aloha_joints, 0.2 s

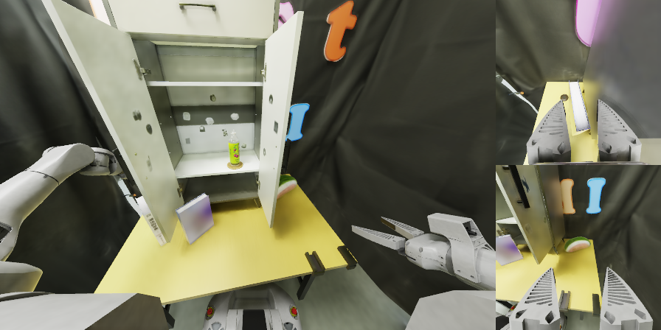R joints -124 -5 61 -150 28 -41 49, 194 -400 343, 84 22 -49, 25 -97 1, 119. L joints 48 64 6 -82 -73 57 4, 537 528 312, 72 -1 -69, 9 -99 11, 80. Base. Camera -115 24 765, 86 0 -50, 0 -100 0
[0.830, 1.125, 0.100, -1.430, -1.266, 1.003, 0.062, 0.67, -2.159, -0.093, 1.062, -2.617, 0.481, -0.720, 0.855, 0.99, 0.000, 0.000, 0.000]

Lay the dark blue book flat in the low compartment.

[0.813, 1.115, 0.115, -1.420, -1.256, 1.003, 0.061, 0.68, -2.159, -0.093, 1.062, -2.617, 0.481, -0.720, 0.855, 0.99, 0.000, 0.000, 0.000]
